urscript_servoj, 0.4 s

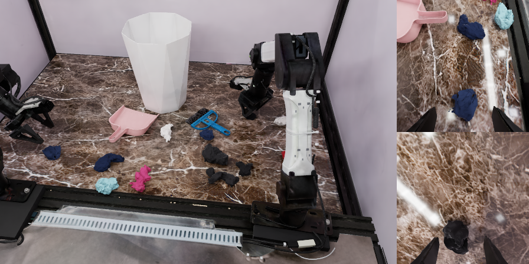R joints 15 122 89 -49 -6 -38, 416 -296 25, 10 13 -99, 76 -65 -1, 54. L joints 7 71 39 -64 37 99, 164 316 90, -1 -61 -79, -100 1 1, 64. Camera -486 -221 767, 72 9 -69, 12 -99 0
servoj([0.2610, 2.1366, 1.5499, -0.8602, -0.1014, -0.6588]) # right
rq_move(111) # right
servoj([0.1289, 1.2396, 0.6787, -1.1087, 0.6406, 1.7322]) # left
rq_move(83) # left

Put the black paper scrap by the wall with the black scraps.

servoj([0.2724, 2.1413, 1.5208, -0.8266, -0.0977, -0.6481]) # right
rq_move(109) # right
rq_move(84) # left
